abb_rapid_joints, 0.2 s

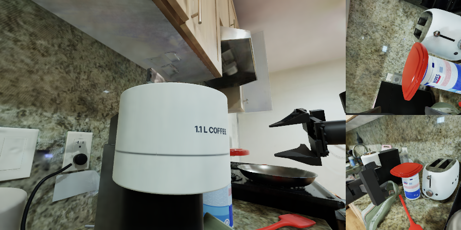R joints -15 81 43 34 -22 70, 436 -11 251, 99 12 -6, -2 -32 -95, 74. Camera 398 438 243, 65 -73 19, -75 -66 2
MoveAbsJ [-14.7,81.5,43.0,34.3,-21.6,70.2], vmax, fine, tool0;
g_MoveTo 74.0;

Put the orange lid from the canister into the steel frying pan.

MoveAbsJ [-13.7,86.2,39.0,42.1,-18.3,80.3], vmax, fine, tool0;
